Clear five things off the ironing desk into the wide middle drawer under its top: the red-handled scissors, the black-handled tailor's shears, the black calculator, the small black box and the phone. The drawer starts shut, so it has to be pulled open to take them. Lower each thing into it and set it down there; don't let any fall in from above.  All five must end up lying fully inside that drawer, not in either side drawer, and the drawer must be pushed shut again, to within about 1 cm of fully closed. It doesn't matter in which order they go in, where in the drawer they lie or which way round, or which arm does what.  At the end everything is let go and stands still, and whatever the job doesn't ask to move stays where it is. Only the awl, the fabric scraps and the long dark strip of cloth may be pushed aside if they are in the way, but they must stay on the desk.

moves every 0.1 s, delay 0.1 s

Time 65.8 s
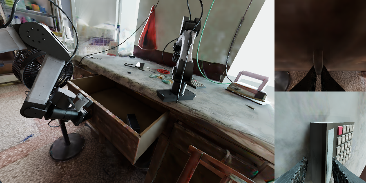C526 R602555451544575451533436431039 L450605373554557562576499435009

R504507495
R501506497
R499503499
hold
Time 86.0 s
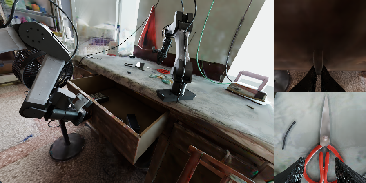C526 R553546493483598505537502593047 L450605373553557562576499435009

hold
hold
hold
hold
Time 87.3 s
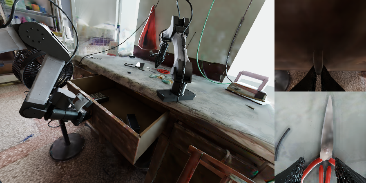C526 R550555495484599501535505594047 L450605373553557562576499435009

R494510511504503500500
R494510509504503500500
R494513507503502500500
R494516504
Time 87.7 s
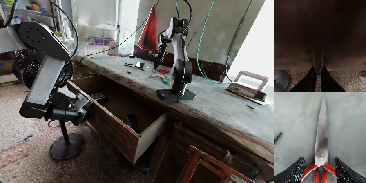C526 R549557497484599504536502593047 L450605373553557562576499435009

R494515503
R494513502
R495511501
R495509501
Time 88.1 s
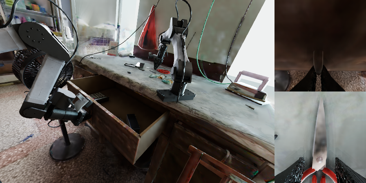C526 R549559498484599505535501593047 L450605373553557562576499436009

R495509500
R495509500
R495507500
R496503502
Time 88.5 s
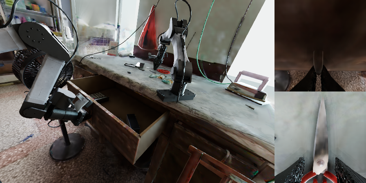C526 R549560497484599505536501593047 L450605373553557562576499436009

R499501502
hold
hold
hold
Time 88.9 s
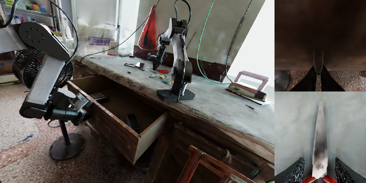C526 R548561498484599506537501593047 L450605373553557562576499436009

hold
hold
R501501499499500500460
R501500499499500500460
R501500499499500500472
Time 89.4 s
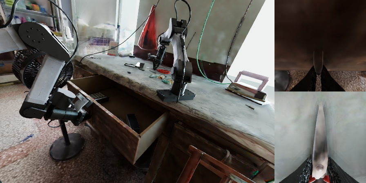C526 R548561498484599506537500593024 L450605373553557562576499436009

R500500498499500500480
R500500498499500500480
R500500498499500500480
R500482498
R500465498
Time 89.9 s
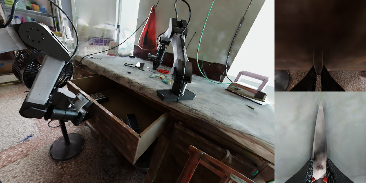C526 R548561498484599506537501593021 L450605373553557562576499436009

R500466499
R501471500
R501482497
R501486497
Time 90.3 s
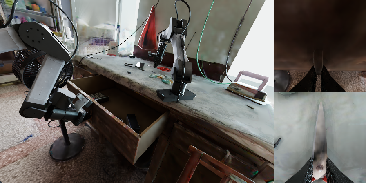C526 R548556498484599504537502593021 L450605373553557562576499436009

R501485500
R501485502
R501486503
R501487504503500500490
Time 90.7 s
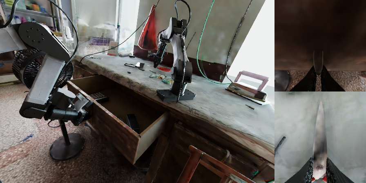C526 R548556497484599502537504593021 L450605373553557562576499436009

R500489503
R500490502
R500491502
R500491502
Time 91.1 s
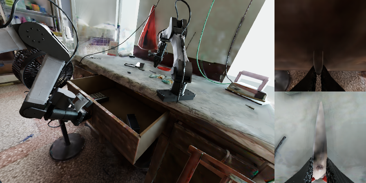C526 R548555497484599503537503593021 L450605373553557562576499436009

R500491502
R500492502
R500494502
R500498501
hold
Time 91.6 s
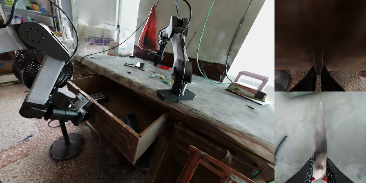C526 R548552498484599505537502593021 L450605373553557562576499436009

hold
hold
R500502499
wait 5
R493489494500502500490
R486477489500504500490
R475473483500507500490
R464473480499508500490
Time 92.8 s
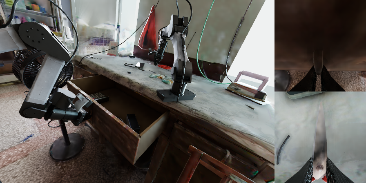C526 R547549497484599506539501592021 L450605373553557562576499436009

R457480477498509500490
R467492482497508500490
R469500481496509500490
R469503481497510499490
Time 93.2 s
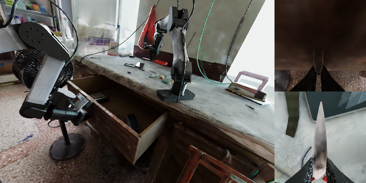C526 R534541491484598507543500590021 L450605373553557562576499436009

R464502480498511499490
R466499487501509500490
R465497489503509500490
R467498488503511500490
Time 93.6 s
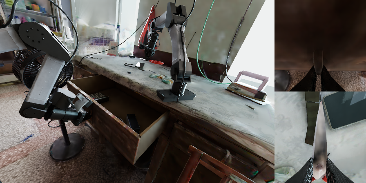C526 R524540483486599504550504587021 L450605373553557562576499436009

R464500484502512500490
R468500488502510500490
R468501486503510501490
R469502484503511500490
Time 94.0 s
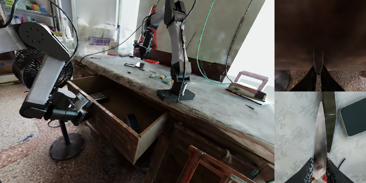C526 R514539477486599505556503583021 L450605373553557562576499436009

R466502480503512500490
R470501486503509500490
R470502485503510501490
R471504483503511501490
